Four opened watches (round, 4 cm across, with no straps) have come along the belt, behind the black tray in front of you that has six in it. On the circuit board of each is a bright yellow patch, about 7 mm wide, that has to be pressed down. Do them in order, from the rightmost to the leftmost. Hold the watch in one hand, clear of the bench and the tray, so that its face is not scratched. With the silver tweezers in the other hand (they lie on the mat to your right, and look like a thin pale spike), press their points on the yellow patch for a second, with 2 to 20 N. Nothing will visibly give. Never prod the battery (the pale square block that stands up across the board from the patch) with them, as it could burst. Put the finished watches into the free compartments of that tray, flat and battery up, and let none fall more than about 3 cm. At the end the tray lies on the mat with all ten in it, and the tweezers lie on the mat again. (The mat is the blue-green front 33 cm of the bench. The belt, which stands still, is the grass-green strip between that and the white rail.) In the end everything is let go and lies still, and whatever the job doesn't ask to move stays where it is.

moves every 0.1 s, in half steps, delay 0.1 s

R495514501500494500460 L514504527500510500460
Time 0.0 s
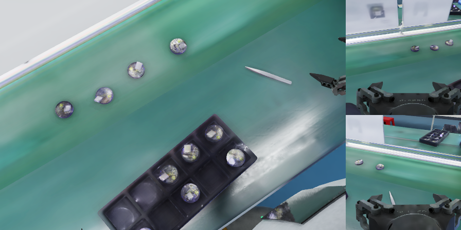C570 R577707357439556556565496575103e659666232 L443713268479559578596500526104e529677153

R487528502501490503460 L527510553497518501460
R486536504501488503460 L531512565497522501468e414506484
R492526502499492502460e518494525 L522506545500516500487e431496483
R492526502499492502460e520494528 L523510544498516499500
R488532500499490502471 L528512556497518501500
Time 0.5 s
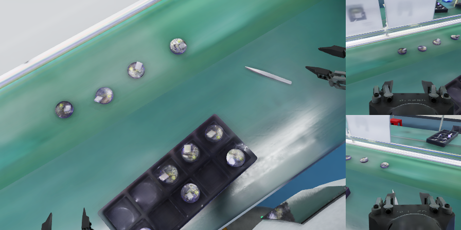C570 R574713358433554551559497580043e662666237 L449715280490560579599500513062e515678151

R487538502499490502486 L529510566499522502500
R491524504499492502500 L520506544500516500500e431504506
R492526502499492502500 L520508542497514501500e428502508
R486530504501490503500 L529514554497518501500
R486536504499488502500 L531512565499522502500
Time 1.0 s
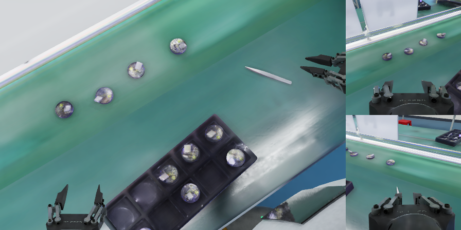C570 R571719358428553545552498585022e664667243 L456718293502561579600501497062e497682154

R492526502499492502500 L519510543497516501500e430504524
R491526504499492502500 L519508543497516501500e426500526
R487532502499488502500 L526512555497520501500
R488534505501488503500 L530512564498522499500
R494526503499494502500 L519508543498514499500
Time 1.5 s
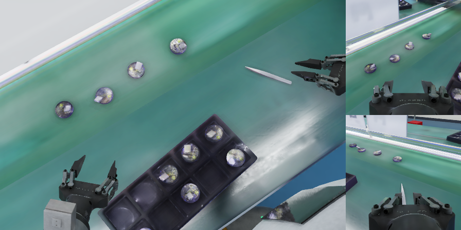C570 R568726359423551538544499590022e665670250 L463720307516562577598501479062e478684163

R492526502500492500500 L517508542499514502500e438496538
R485530503502488501500 L528512556499520502500e425494553
R486536504499488502500 L527514565496522502500
R492526502499492502500 L519510543497514501500
R498512503 L516508544499514502500
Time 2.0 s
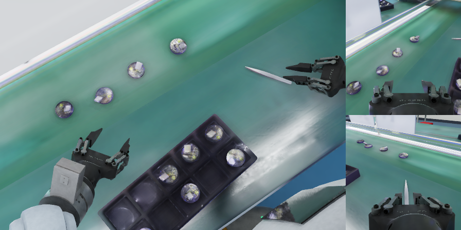C570 R565733359419550531536500593022e665673257 L470722321527564572593501464062e462686177

R500504500 L526512555497520501500e449498567
L529510566497522501500e445498581
L514508543497514501500
L516508544500514500500
L525512556499518502500
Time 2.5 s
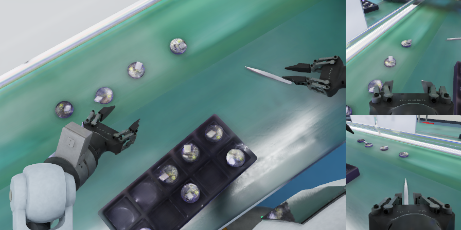C570 R565734359419550531535500594022e665673258 L476725333538565566587501450062e452686193

L529512566497520501500
L518508545498514499500e475492562
L515510546497514501500e477488563
L520514553496518502500
L528510567499522502500
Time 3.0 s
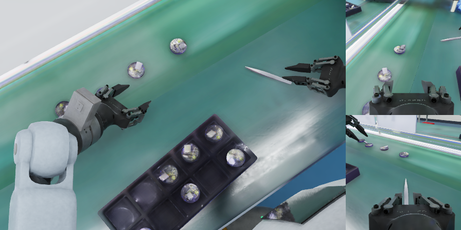C570 R565734359419550531535500594022e665673258 L483727346548566558577500437062e448686211

L516512544498514499500
L513512545498508499500
L521514554497508501500
L531510562499510502500
L516508544499508502500
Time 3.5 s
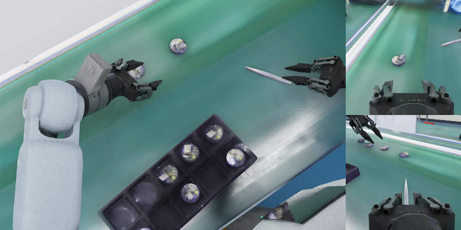C570 R565734359419550531535500594022e665673258 L490729360554567551569500427062e448686230

L512510535
L512510535
L516508532
L510506527
L506504522
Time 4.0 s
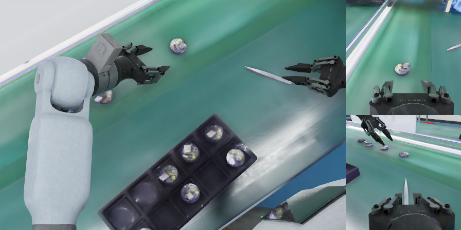C570 R565734359419550531535500594022e665673258 L494731369555567549567500426062e451685241

L506504517
L504502514
L505502512
L505502512
L506502510
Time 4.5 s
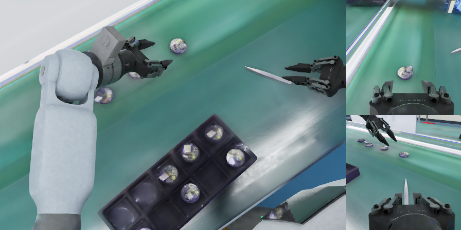C570 R565734359419550531535500594022e665673258 L495732373555567549567499426062e452685245

L504502509
L502502508e494492506
L501502505e494492503
hold
hold
